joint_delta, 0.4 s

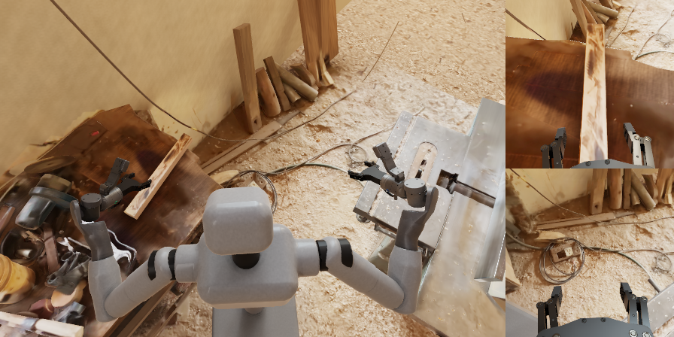R joints -34 48 62 -117 23 54 68, 354 -435 207, 72 34 -60, 43 -90 1, 72. L joints 24 47 -49 -116 -21 55 -60, 390 422 159, 73 -32 -60, -42 -91 -2, 72. Camera -184 -20 1183, 50 -1 -87, -5 -100 -2

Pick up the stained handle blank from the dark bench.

R426537555499561480478500 L493531556524468474549500
